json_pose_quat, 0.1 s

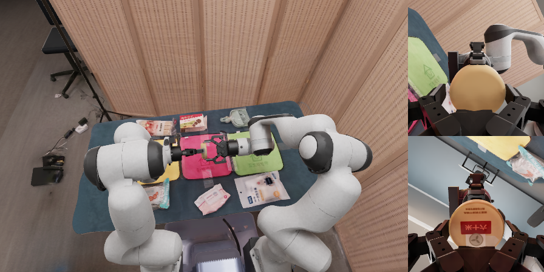R 434 18 220, -6 100 0, -86 -5 -50, 76. L 437 32 217, 6 -100 1, -50 -2 86, 85. Camera -138 47 1182, 57 -2 -82, -5 -100 -1
{"right": {"position": [0.434, 0.018, 0.220], "rotation": [0.603, -0.624, 0.333, 0.370], "gripper": 0.076}, "left": {"position": [0.437, 0.032, 0.217], "rotation": [0.680, 0.685, -0.164, 0.206], "gripper": 0.085}}

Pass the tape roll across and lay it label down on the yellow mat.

{"right": {"position": [0.435, 0.019, 0.220], "gripper": 0.036}, "left": {"position": [0.436, 0.031, 0.219], "rotation": [0.679, 0.687, -0.162, 0.203]}}
